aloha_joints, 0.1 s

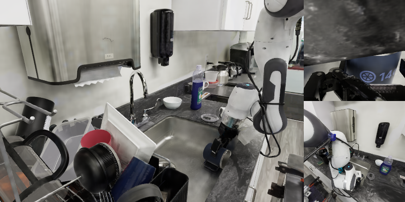R joints -28 47 -11 -131 -55 197 30, 437 -237 66, 23 -5 -97, 21 98 0, 85. Camera 239 553 589, 55 -76 -33, -81 -59 -1
[-0.495, 0.813, -0.197, -2.290, -0.952, 3.431, 0.530, 0.97]

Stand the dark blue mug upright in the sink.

[-0.469, 0.868, -0.222, -2.250, -0.933, 3.476, 0.517, 0.96]
